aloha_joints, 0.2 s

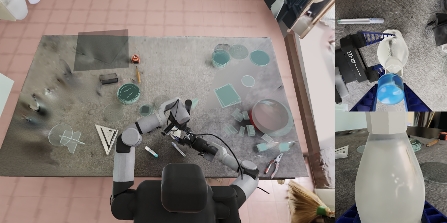R joints -38 -50 69 -86 -35 -25 -76, 430 -23 100, 53 84 -11, 84 -53 0, 66. L joints -106 27 -73 -64 98 89 -107, 424 -32 239, 0 0 -100, 72 69 0, 35. Camera 77 31 1325, 38 0 -93, 1 -100 0
[-1.842, 0.477, -1.275, -1.125, 1.702, 1.553, -1.867, 0.34, -0.664, -0.881, 1.211, -1.495, -0.615, -0.441, -1.330, 0.64]

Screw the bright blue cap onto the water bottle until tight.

[-1.832, 0.481, -1.281, -1.129, 1.697, 1.545, -1.865, 0.00, -0.664, -0.881, 1.211, -1.495, -0.615, -0.441, -1.330, 0.25]
